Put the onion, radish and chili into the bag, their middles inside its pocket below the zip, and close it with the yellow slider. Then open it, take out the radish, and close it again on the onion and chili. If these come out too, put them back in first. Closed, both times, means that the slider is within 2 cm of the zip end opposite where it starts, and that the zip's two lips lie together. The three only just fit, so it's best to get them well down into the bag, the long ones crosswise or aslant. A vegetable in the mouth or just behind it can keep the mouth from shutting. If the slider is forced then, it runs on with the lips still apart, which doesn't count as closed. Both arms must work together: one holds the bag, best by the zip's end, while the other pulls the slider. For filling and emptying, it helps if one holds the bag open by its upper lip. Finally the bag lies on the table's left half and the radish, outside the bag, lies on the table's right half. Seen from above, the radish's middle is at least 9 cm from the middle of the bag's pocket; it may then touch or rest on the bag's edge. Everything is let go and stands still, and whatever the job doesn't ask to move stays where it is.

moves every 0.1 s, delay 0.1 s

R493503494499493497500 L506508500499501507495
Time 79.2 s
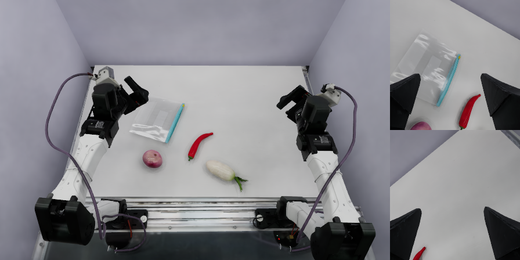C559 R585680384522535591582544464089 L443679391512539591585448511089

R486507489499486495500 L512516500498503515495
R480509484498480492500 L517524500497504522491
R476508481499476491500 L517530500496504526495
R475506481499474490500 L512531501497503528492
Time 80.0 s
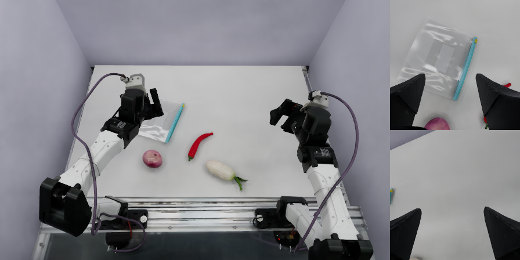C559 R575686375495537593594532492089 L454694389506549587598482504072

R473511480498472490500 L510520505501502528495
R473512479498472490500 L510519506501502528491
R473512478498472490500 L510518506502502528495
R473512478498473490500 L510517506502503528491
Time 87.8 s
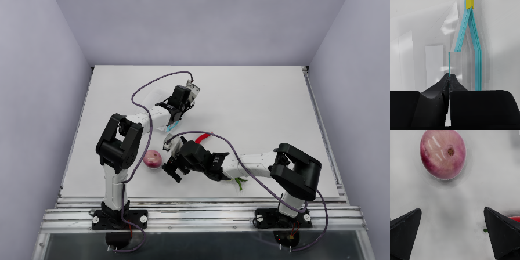C559 R474727345427557538546499589089 L474730412503569573582540459001

R484494506503505506500 L502483502502500496499
R485493506503505506500 L501486503502500497499
R485493505502504505500 L500494501
R485494505502504505500
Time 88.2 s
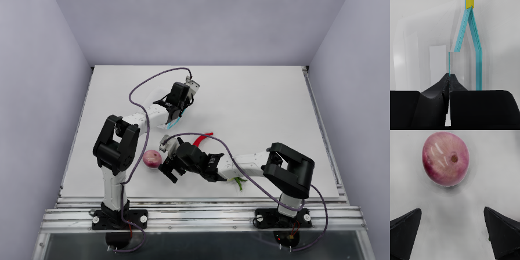C559 R470728345427556539546499589089 L475725412506567574583538459001

R487494505502504505500 L499505500
R491495503502504504500 L499504500
R494495503502504504500 L499504500
R495493504502504504500 L499504500
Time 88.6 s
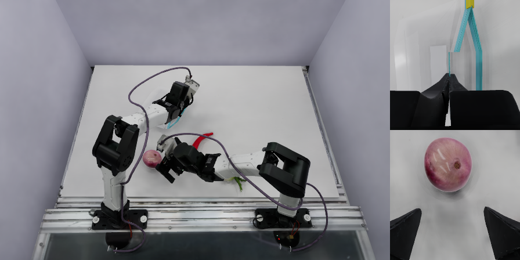C559 R468728345426555539547499588089 L475724412506567574583537459001

R495493504502504504500 L499504500
R495493504502504504500 L499504500
R496494503502503504500 L500504500
R497495503501502503500 L500504500
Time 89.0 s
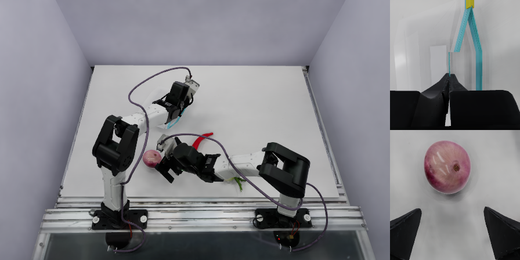C559 R467727346426553541548499587089 L475724412506567574583537459001

R498497502 L500504500
L500504500
L500504500
L500503500
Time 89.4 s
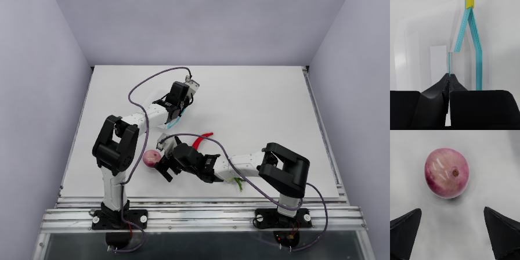C559 R466726346426551543550500587089 L475724412506567574583537459001

L500503500
L500503500
L500503500
hold
hold
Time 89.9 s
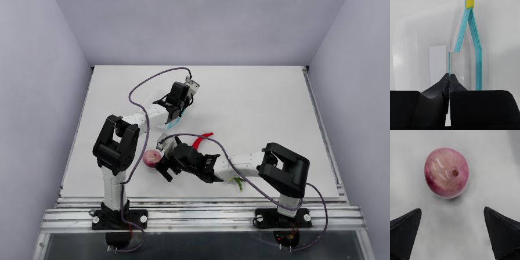C559 R466726346426551543550500587089 L474725412506567574583537459001

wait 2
R489507502
R478514504
R471518507
R471519507
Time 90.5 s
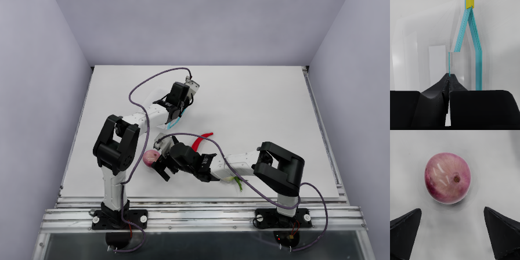C559 R463728348426552543550500587089 L474725412506567574583537459001

R475514508
R477508509
R480505509
R482506509
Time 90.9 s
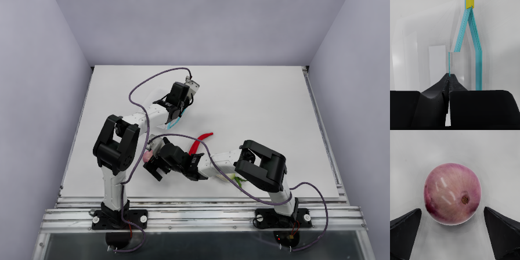C559 R454735350427553542549499587089 L474725412506567574583537459001

R486505509
R488504508
R493502506
R495499505
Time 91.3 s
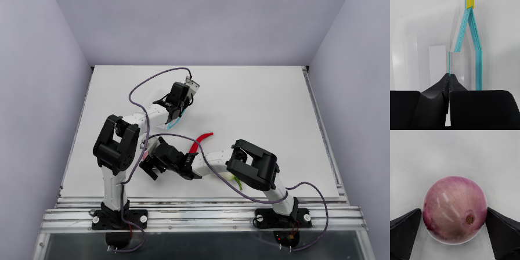C559 R451737352426553542549500587089 L474725412506567574583537459001

R498498504
R499497503
R499498503501500501489
R499498503501500501489
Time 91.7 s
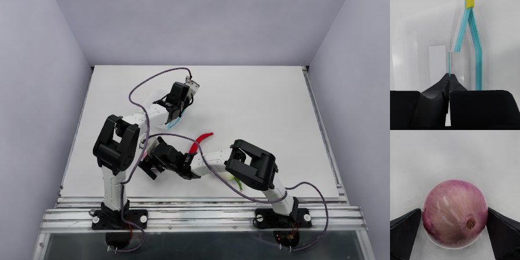C559 R450737352426553542549500587087 L474725412506567574583537459001

R499498503501500501492
R499499501
hold
hold
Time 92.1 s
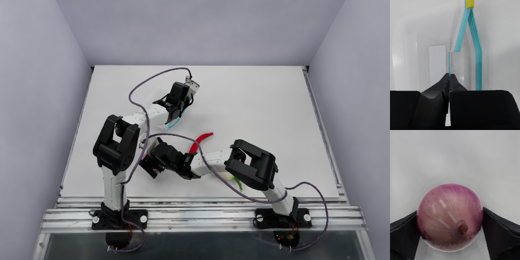C559 R449737352426551542549500587079 L474725412506567574583537459001

R501501500500500500485
R501501500500500500485
R501501500500500499486
R501501500500500499488
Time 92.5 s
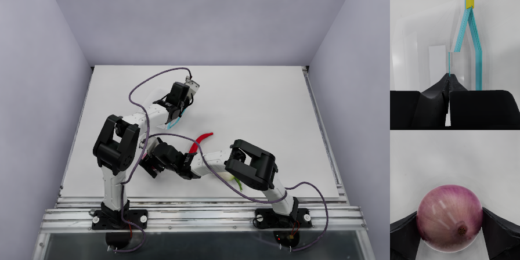C559 R449737352425551543549500587076 L474725412506567574583537459001

R501501500500500499488
R501501500500500499488
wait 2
R502493499
R504486498
R508473497
R512460495
R519447492
R523436490
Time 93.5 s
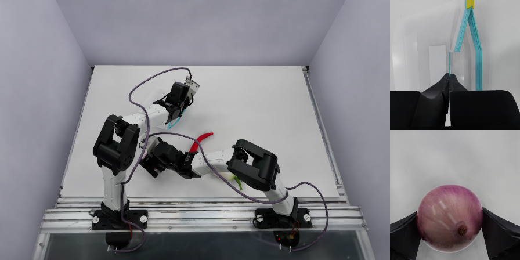C559 R451732351427553542549499587076 L474725412506567574583537459001

R520450492
R518474493
R515499495498500497490
R514513495497500494490
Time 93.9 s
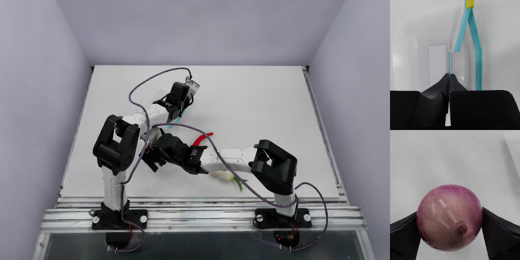C559 R453716351423548543549500587076 L474725412506567574583537459001

R513512495498500495490
R510508495498500497490
R509506496
R505499498
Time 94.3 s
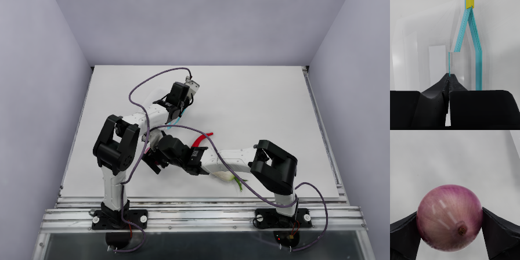C559 R456721350426553542549499587076 L474725412506567574583537459001

R501493499
R499490500
R498490501
R499495500
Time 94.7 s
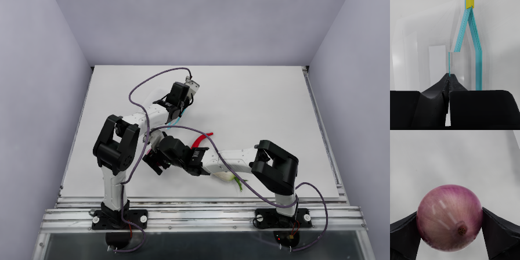C559 R456720349426552542549499587076 L474725412506567574583537459001

R499499500
hold
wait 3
R509503500503499506490
R520504499506498511490
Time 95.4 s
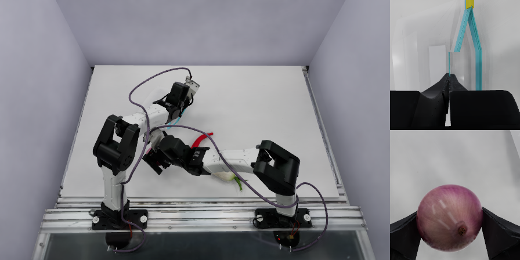C559 R457720349425551543549500587076 L474725412506567574583537459001

R527503511505498513490
R523491528505499514490
R513478539505499516490
R513477541505499515490
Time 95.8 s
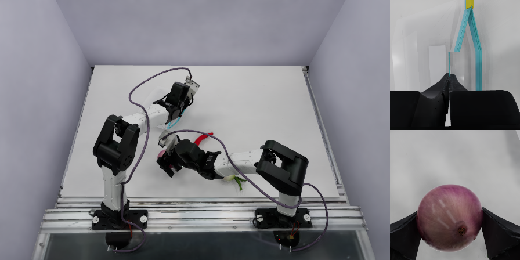C559 R467726352423548543550502587076 L474725412506567574583537459001

R515484536503496513490
R516488532502495511490
R518490534502495510490
R519490538502497510490
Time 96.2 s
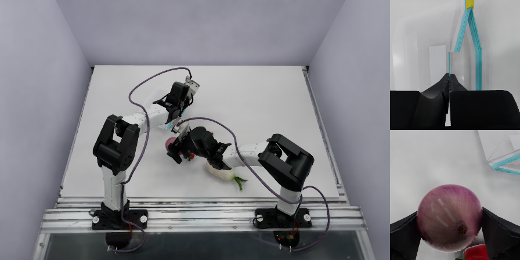C559 R475723366419538545551508586076 L474725413506567574583537459001

R518493534502496509490
R518498531501495508490
R519504531500494507490
R519509530500494506490
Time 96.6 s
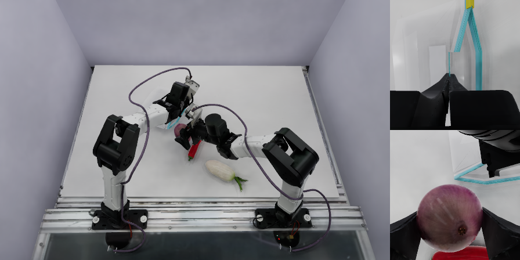C559 R483719378416530546551512585076 L474725413506567574583537459001

R520511531499495506490
R518507532500495507490
R515503531500494507490
R507499524501495506490
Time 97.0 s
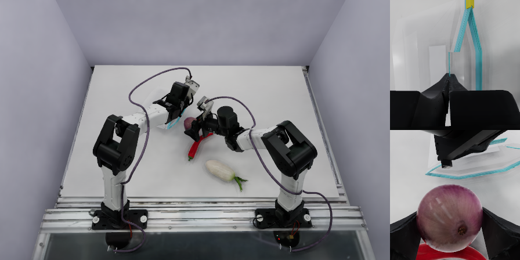C559 R492723388415528545550517585076 L474725413506567574583537459001

R504496522502495506490
R502495518502495506490
R502497518501495505490
R504500518500497504490
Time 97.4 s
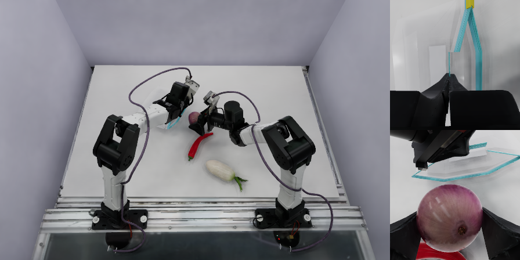C559 R494722393413524543548518586076 L474725413506567574583537459001

R504500517500498504490
R501501514500498503490
R500501513500497503490
R500501513500497503490
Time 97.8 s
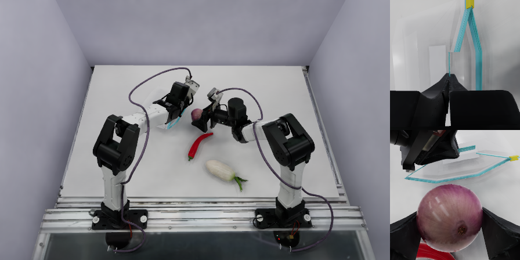C559 R497722397412521543547520586076 L474725413506567574583537459001

R501501513500498503490
R501502512
R499502509
R498502508
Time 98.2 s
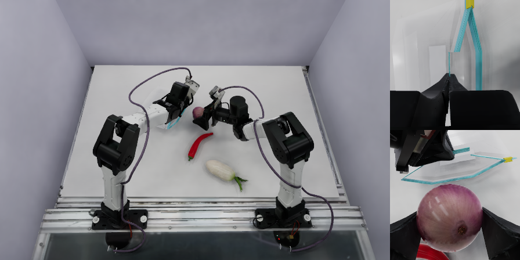C559 R498722399412520542546521586076 L474725413506567574583537459001

R497501507
R497502507
R497502507
R497502507
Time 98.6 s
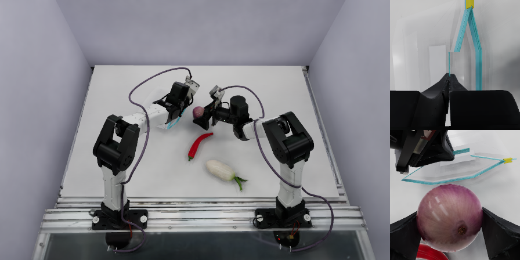C559 R498722399411520542545521587076 L474725413506567574583537459001

R498503506
R499502503
hold
hold
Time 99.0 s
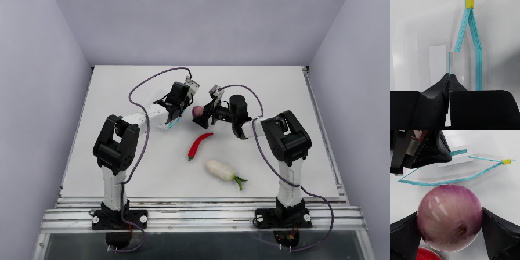C559 R498723401411519541545522587076 L474725413506567574583537459001

hold
hold
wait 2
R487501504500500502490
R474502508499500503490
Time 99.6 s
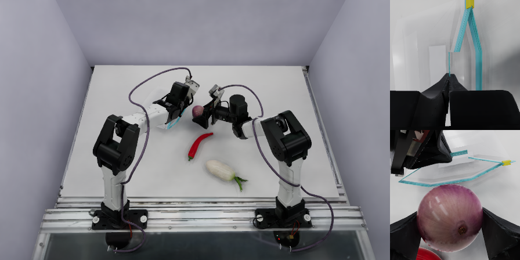C559 R497722401411519541545522587075 L474725413506567574583537459001

R463504512498501505490
R457506511497501505490
R462509508498502504490 L500499499499500498500
R469512509498503503490 L500497499498500497500
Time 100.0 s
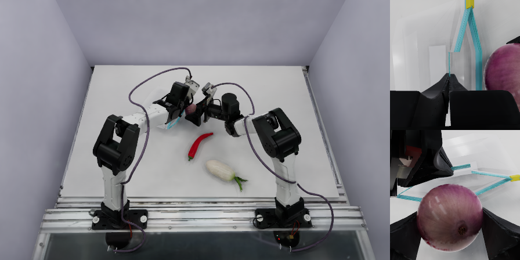C559 R486724405409515539541525587075 L474725413506567574583537459001

R480514509499504502490 L499494499497500494500
R484515509500503501490 L501490499496500492500
R486511506 L504484499495501488500
R487507505 L504477501495500485500
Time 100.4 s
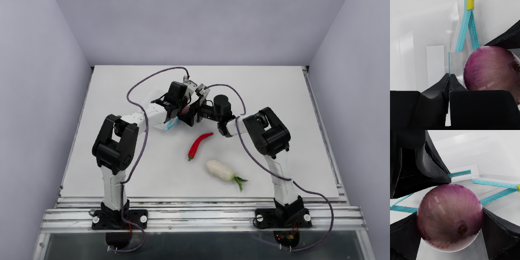C559 R481729407409514540542527586075 L473727412508571570585532458001

R487504504 L505473503496500484500
R486505504 L505472502497500485500
R483508505 L507474501499501487500
R480513505 L511477499500501489500
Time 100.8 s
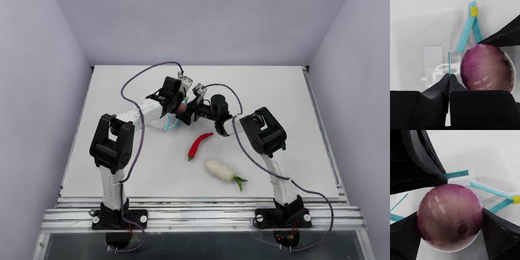C559 R478728410409511540542525587075 L471725413512573567588523459001

R480517505497502498490 L513478499500502490500
R481519504496503497490 L515479499501502490500
R487518502495503497515 L521479497501503490500
R492519500495503496515 L524480496501504490500
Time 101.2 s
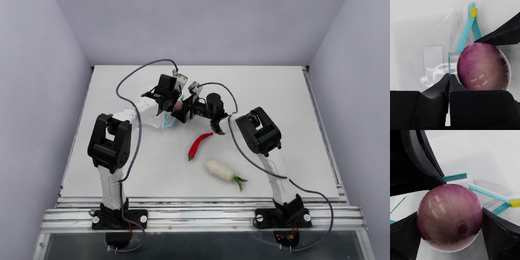C559 R473728412408508539540524588076 L466724414509573567590523462001

R495519498494503496512 L527481495501505490500
R498517497495503496500 L519482497502504493500
R504518497494504495500 L511485500502503494500
R508517496494504495500 L510489500501503495499
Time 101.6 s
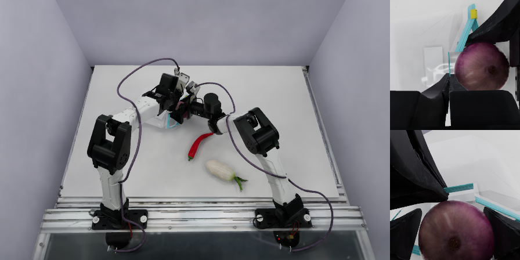C559 R471727412408507539540523589088 L471721413514573567590519460001

R517512491494503495500 L509492500501503496499
R526508487494503495500 L509494500500503496499
R537502481494503492500 L508496500500502497499
R543497479495502491500 L504497502
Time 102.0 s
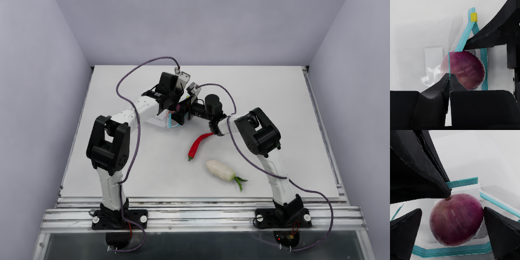C559 R473727409409509540540524588088 L473719412519572567589516458002

R538498485496502492500 L497502502
R539496484497501490500 L486503504503497502499
R540495481499499489500 L477501507506495503499
R538495478499498488500 L475500508507495504499
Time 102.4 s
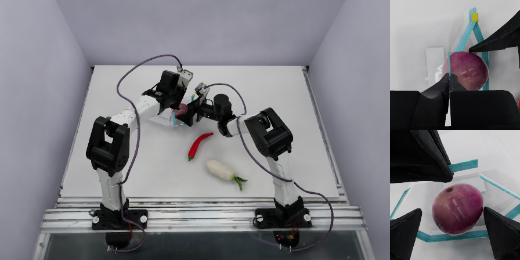C559 R484725405410516541544524587088 L478716412526569567588511455002

R538490478501495487500 L467494510511496501499
R535488478503493486500 L456489516515496498499
R528493474503487484495 L446487520514496495500
R522497472503482483495 L443482524512496492500
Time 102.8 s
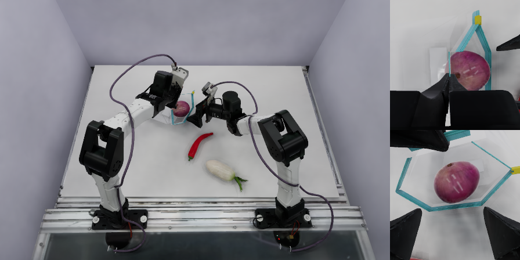C559 R494720401411525539544517588087 L472710413532560573589507456001

R514500471503478482492 L448480526511498490500
R508499473504475482495 L453484522509500490500
R505495478504480487500 L465496515505500494500
R505492478504479488495 L477506508
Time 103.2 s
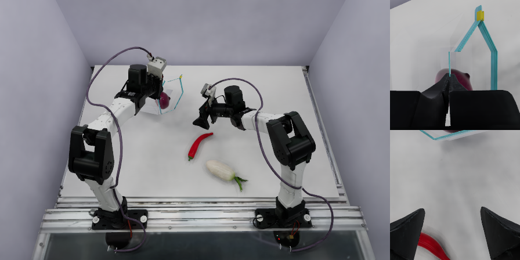C559 R497721397411538524529508595079 L459700420540547579590498456001

R506493475503478487500 L487513504
R506490475504475486492 L488515504500497504500
R506491473504473485495 L486516504500496505500
R507499469502472484493 L485516504500495506500
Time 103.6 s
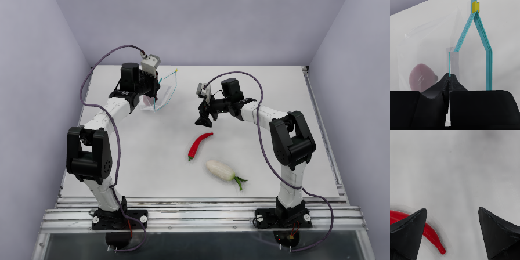C559 R497718396412546514515500599072 L459699420543545578589495454001

R509507465499472482500 L486517504499495506500
R509513462497472481493 L488516503499496505500
R509514459497472480495 L490513502499497505500
R509511459497472480492 L493512502498498503500
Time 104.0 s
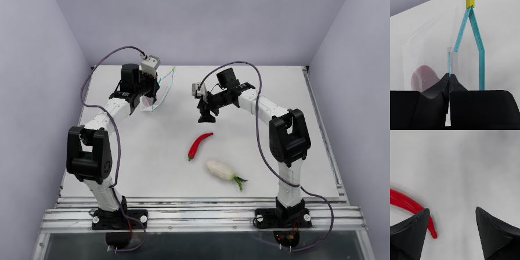C559 R498715394419558499493493599065 L458700421541545580590498456001

R511508461498473480495 L495510501498498502500
R512508467497479484500 L497508501
R514508468496481485495 L498508500
R514507469496482485495 L499506500
